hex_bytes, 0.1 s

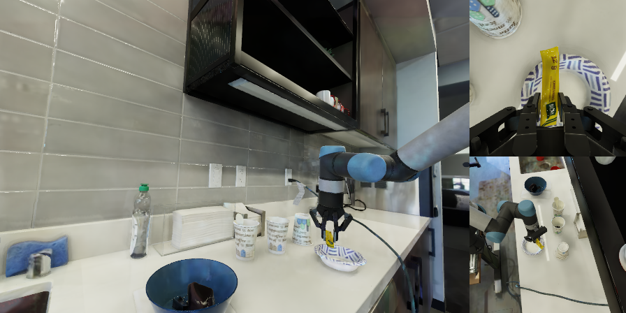R 333 202 661, 5 99 14, 92 0 -38, 22. Camera 288, 0 -8 100, 100 -5 0

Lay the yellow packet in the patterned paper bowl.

7E881184D7FA7FD7F6FEF
